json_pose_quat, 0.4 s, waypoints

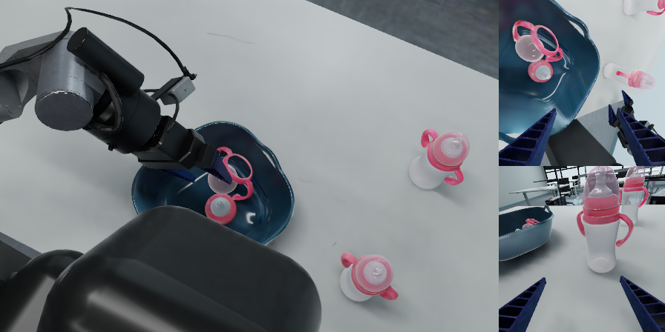R 166 -204 76, 87 43 -24, 41 -90 -10, 102. L 288 105 211, 9 -61 -78, 14 -77 62, 81. Camera 90 -62 1037, 28 14 -95, 44 -90 0
{"right": {"position": [0.166, -0.204, 0.076], "rotation": [0.169, -0.776, -0.138, -0.592], "gripper": 0.102}, "left": {"position": [0.288, 0.105, 0.211], "rotation": [0.327, 0.941, 0.080, 0.022], "gripper": 0.081}}

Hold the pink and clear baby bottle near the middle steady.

{"right": {"position": [0.172, -0.218, 0.066], "rotation": [0.135, -0.761, -0.122, -0.622], "gripper": 0.103}, "left": {"position": [0.289, 0.079, 0.213], "rotation": [0.348, 0.935, 0.070, -0.018], "gripper": 0.080}}
